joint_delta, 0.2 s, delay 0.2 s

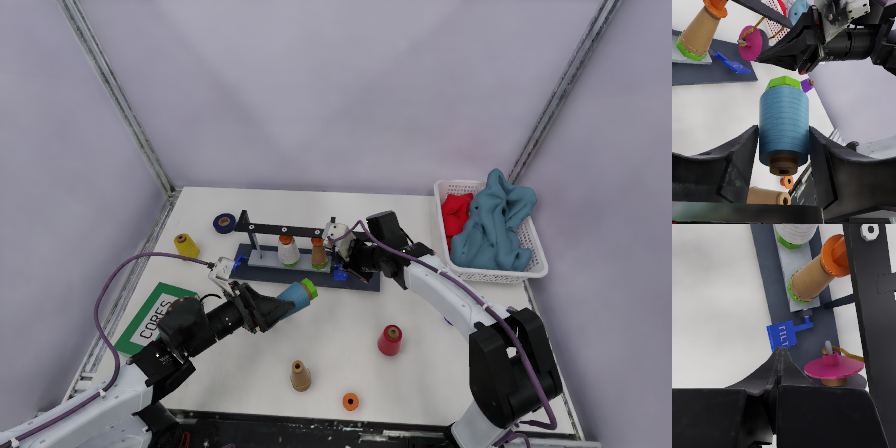R joints 26 97 72 -21 -29 -41, 371 -59 135, 33 69 -64, 94 -27 19, 0. L joints -34 51 21 25 13 -46, 238 71 202, 68 -72 -10, -44 -52 73, 52. Camera -73 -54 849, 63 3 -77, 5 -100 0

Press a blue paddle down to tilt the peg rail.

R532562493555593473500 L519473567336397382460
